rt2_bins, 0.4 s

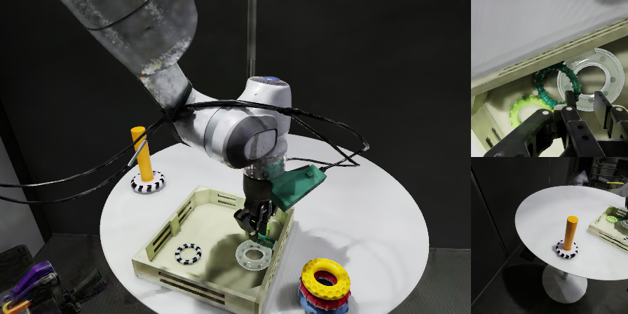R 574 -145 66, -1 2 -100, -100 -2 1, 26. Camera 175 -487 548, 61 63 -48, 72 -70 0

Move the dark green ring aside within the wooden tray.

0 128 128 119 128 128 128 177
